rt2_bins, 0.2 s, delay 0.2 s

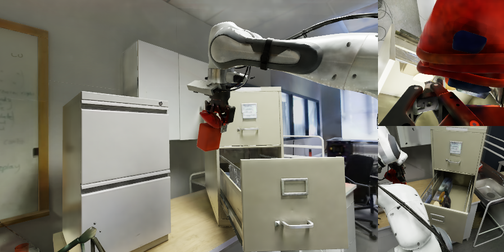R 552 38 542, 32 -21 -92, 94 -3 33, 58. Camera 45 525 531, 82 -57 3, -57 -82 -2

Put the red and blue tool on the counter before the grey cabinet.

0 130 149 125 129 129 137 202
